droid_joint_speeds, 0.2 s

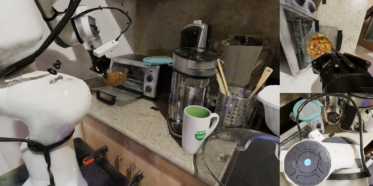R joints 26 -6 15 -138 -16 144 -41, 417 330 155, 29 0 -96, -96 -5 -29, 6. Camera -73 -379 410, 68 62 -39, 67 -74 -1

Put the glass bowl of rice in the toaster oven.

[-0.06, 0.25, -0.12, 0.14, -0.28, 0.21, 0.11, 1.00]
